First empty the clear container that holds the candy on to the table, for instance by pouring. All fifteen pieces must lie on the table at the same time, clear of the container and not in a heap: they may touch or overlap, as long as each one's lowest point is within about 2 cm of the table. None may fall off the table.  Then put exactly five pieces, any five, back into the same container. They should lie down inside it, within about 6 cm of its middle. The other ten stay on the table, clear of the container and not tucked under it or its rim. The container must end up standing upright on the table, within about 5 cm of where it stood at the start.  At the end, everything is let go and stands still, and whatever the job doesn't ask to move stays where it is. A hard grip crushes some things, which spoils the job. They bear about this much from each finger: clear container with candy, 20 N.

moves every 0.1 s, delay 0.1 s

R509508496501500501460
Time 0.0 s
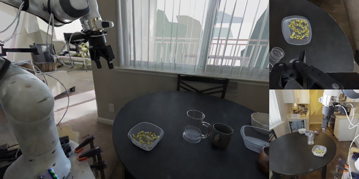C523 R466550416521598499427516566088e384475317

R518516493501499503460
R528525488502499504460
R536531485502499505460
R539534484502498506468
R530525488501498504478
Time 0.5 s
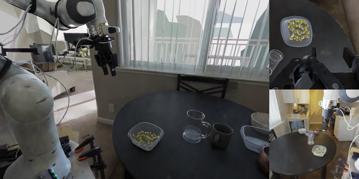C523 R472556414517599501426511566048e387473319

R530524488501498504489
R531525488501498503500
R536528485501498503500
R529522487501498502500
R530524487501498503500
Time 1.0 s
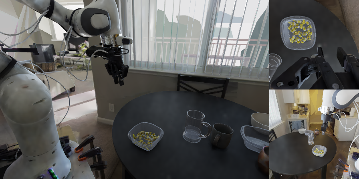C523 R482566409510599504425505566032e394469324

R531526487501498504500
R536529484501498504500
R529523487501498503500
R531525487501498503500
R532525488501498504500
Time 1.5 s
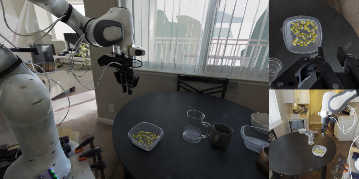C523 R492575405505600506424500565032e403466330

R537527487502498504500
R531520491501499504500
R532522491502499504500
R533524492502499505500
R537528490503498505500
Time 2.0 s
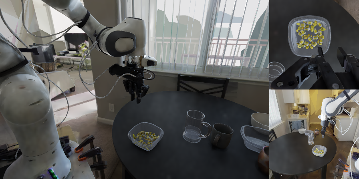C523 R501584400500600507423496564032e413463337

R530522492502499504500
R532524491502499505500
R534525492502499505500
R539528490503499505500
R532522492503499504500
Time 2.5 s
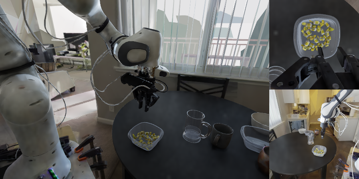C523 R511592396494599509423490563032e426463344

R533525491502499504500
R535526491502499504500
R537527490503499505500
R532523491502499504500
R529521491502499504500
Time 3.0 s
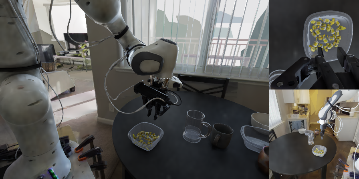C523 R521601392489599511423484562032e439466352

R525518494502499504500
R521515495502499504500
R518512495502499504500
R515510496502499503500
R512507497502499503500
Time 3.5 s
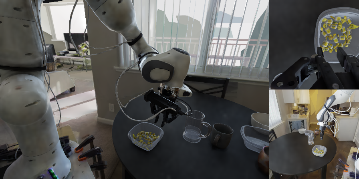C523 R529608390486598512423482561032e448469357

R510506497502500503500
R509505497502500503500
R509504497502500503500
R509504497502499503500
R506503498502499503500
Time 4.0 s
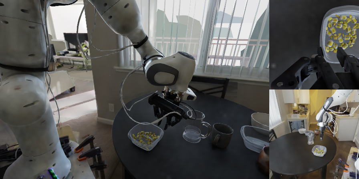C523 R532611388485598512423480561032e452471359

R504501499502500503500
R502500500502500502500
R501498501
R501498500
R501498500
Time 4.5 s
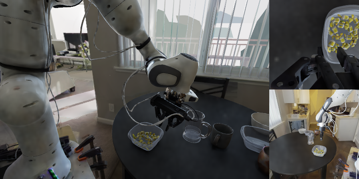C523 R534612388484598512423480560032e454472360

R501498500
hold
hold
hold
hold
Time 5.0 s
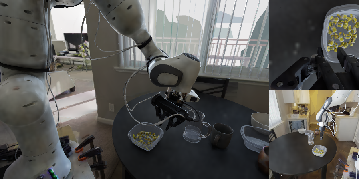C523 R534611388482597514423478560032e455473360

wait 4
R498512502
R496524503
R494538505
R493548507
R493551508
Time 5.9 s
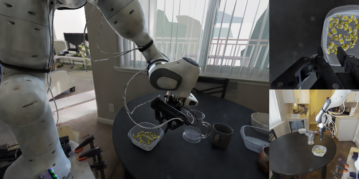C523 R533617389481597514424476560032e457474361

R495541506
R496534504
R498527504
R499523504
R499520504
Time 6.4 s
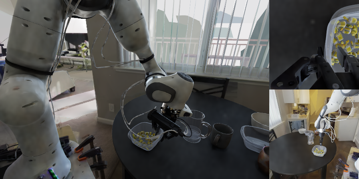C523 R530631391480597513424476560032e464480367

R500518503
R501515503
R501512502
R502511503
R502511503
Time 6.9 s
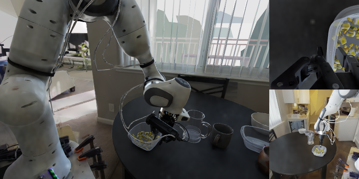C523 R528636391480597513424476560032e467483368

R502511503
R502510503
R502508502
R503505502
R503503502
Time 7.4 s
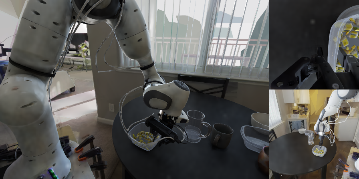C523 R528639392480597513424476560032e468484369

R503502501
R503501501
R503501501
R501501501
hold
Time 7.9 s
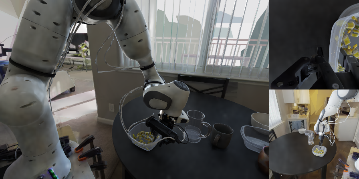C523 R529640392482597514423477560032e469485369

hold
R498500499
R498500499
R498499499
hold
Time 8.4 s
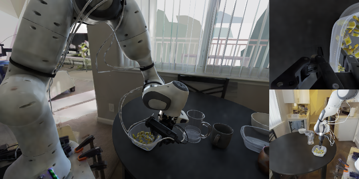C523 R529640392482597514423478560032e469485369

hold
hold
hold
R500498500500501501484
R500498500500501501484
R500498500500501501488
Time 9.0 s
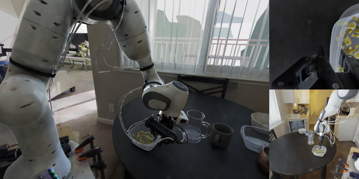C523 R529640392482597514423478560024e469485369

hold
hold
hold
hold
hold
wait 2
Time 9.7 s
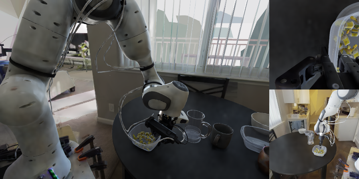C523 R529640392482597514424478560016e469485369

hold
R500496500498500497500
R500493500496500495500
R499486501492499490500
R497481501488499485500
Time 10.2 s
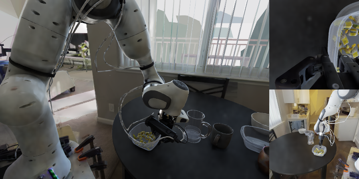C523 R529639392483598513424478562016e467484369

R492477503485498482500
R488474505484498480500
R485472506484498479500
R484472507484499479500
R483472509485499479500
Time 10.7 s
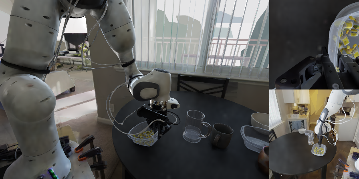C523 R528631394503600494422506563016e455478375

R483473511486498478500
R487481510492498484500
R492489508497497490500
R498495504500497494500
R504496500501497496500
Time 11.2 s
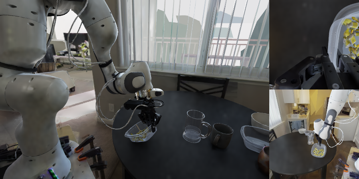C523 R522624397520596479426529561016e440475381

R505496501501497497500
R504497503501497497500
R502498505501497498500
R500499504
R500499503
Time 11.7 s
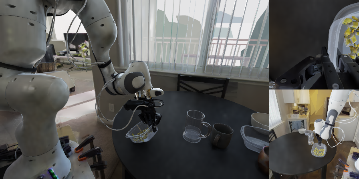C523 R523623396523595480426531559016e439475381

hold
hold
hold
R497495504497500496500
R494490508493500492500
R491486522490500487500
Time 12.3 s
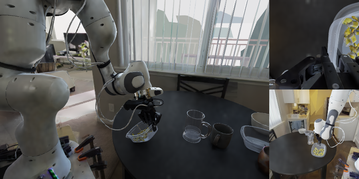C523 R523622397526595480426533558017e437475382

R491485533487500485500
R495488533486500485500
R503489536485500485500
R511488538485500484500
R515487541485500483500
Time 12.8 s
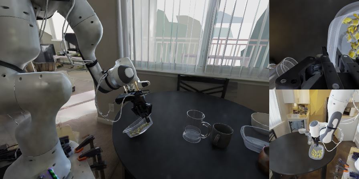C523 R516618409538588472430548554017e423477389

R516489533487500486500
R515490536488500486500
R513492539488500487500
R511493545488500487500
R508496539489500489500
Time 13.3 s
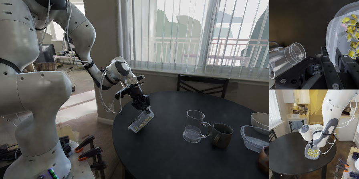C523 R518614423551578463438563547017e413485398

R506497541489500489500
R505498543489501488500
R504498548488501488500
R503500540490501490500
R501500541489500489500
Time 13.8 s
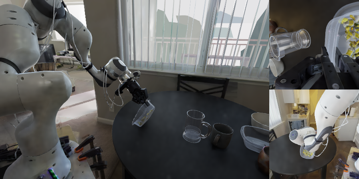C523 R519610438561567457446574540017e407494406

R500499542489501488500
R498497546488501487500
R497500539490501489500
R493498539488501488500
R490495537487501486500
